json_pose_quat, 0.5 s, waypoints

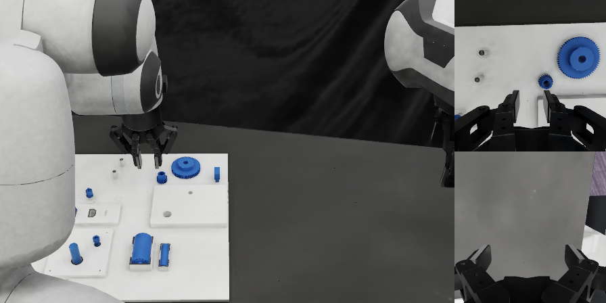R 335 -253 315, 2 -2 -100, -100 1 -2, 85. L 549 247 75, 2 -1 -100, 9 -100 2, 29. Camera -340 -7 908, 74 8 -67, 10 -99 0
{"right": {"position": [0.335, -0.253, 0.315], "rotation": [0.002, -0.705, 0.709, -0.014], "gripper": 0.085}, "left": {"position": [0.549, 0.247, 0.075], "rotation": [0.008, 0.999, 0.043, 0.012], "gripper": 0.029}}

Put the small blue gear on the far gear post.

{"left": {"position": [0.557, 0.228, 0.069], "rotation": [-0.004, 0.998, 0.055, 0.002]}}
